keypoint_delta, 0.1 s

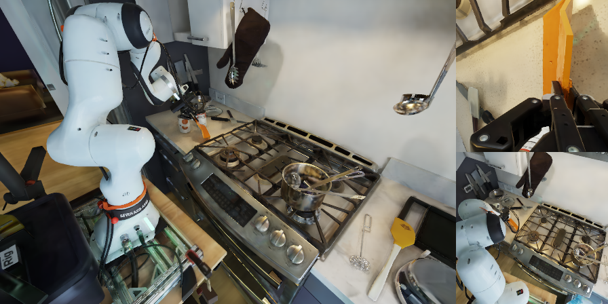R -201 504 1034, 48 87 12, -83 50 -25, 10. Camera 630, -1 59 81, 100 1 0

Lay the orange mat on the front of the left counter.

R464544490491505502507495507
